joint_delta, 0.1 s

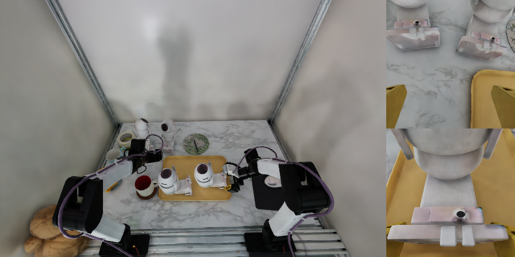R joints 6 95 43 -26 -50 -84, 269 -151 52, 7 77 -63, 99 1 12, 88. L joints -8 88 48 -7 -2 -12, 399 248 102, 68 -7 -73, 3 -99 13, 91. Camera -116 -2 841, 69 1 -72, -1 -100 -2

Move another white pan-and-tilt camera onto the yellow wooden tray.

R498523476479432487458 L523552455671440516502
